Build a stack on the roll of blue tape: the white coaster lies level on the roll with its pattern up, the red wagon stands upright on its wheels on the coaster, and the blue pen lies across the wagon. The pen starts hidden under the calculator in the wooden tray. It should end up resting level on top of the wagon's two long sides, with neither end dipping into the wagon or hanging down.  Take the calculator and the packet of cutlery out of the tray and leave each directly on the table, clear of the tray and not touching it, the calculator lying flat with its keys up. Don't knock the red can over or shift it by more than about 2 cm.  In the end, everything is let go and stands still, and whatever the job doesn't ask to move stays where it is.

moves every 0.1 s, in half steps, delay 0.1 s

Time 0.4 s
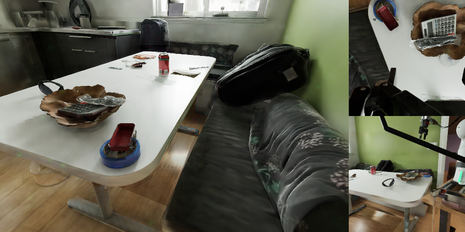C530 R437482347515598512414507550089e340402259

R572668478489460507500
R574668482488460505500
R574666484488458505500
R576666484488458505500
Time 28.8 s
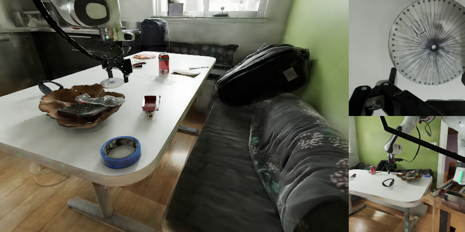C530 R435564432500600503410499543080e379436345

R546408389498478498500
R547432372498478498500
R500500500500500500500
R500500500500500500500
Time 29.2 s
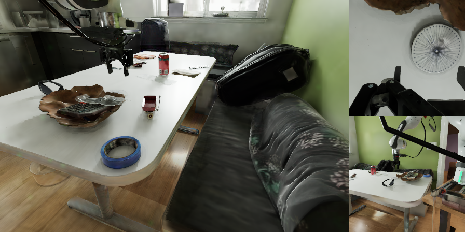C530 R440557418498600501407498537078e380428339

R496502528
R510494521
R524482520503500494500
R526478520504500494500
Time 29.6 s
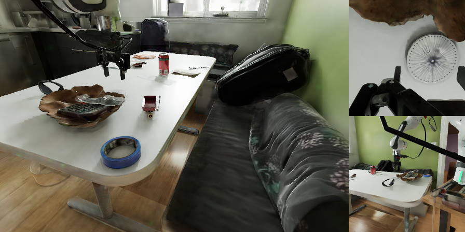C530 R436560417496600499407497537078e380427338

R526476522504500494500
R526476522504500494500
R524478520504500494500
R521482514
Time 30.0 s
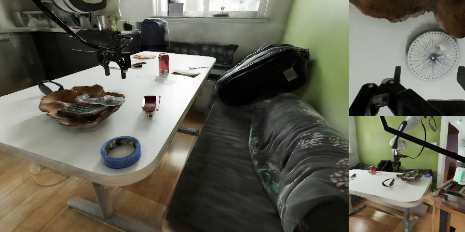C530 R437559419497600501407497537078e380427338

R516488505
R508496501
hold
hold
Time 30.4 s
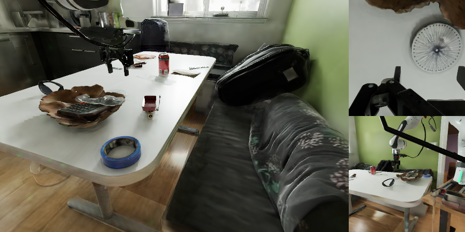C530 R440557420499600502407498537078e381427338

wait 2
R491506493498500502500e498500500
R479514484496500506500e498498500
R474518480496500506500e496498500
R474518480496500506500e496498500
R477512486497500506500
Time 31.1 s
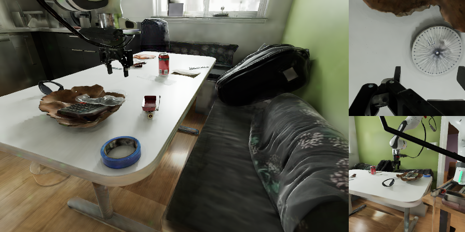C530 R439559418498600501407498537078e381427338

R481508492
R482504494
R484504495
R484504495
R486502497
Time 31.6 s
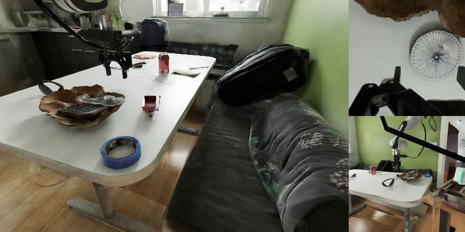C530 R438560418498600500407498537078e380427338

R488500497
R492498499
R494496499
R496496500
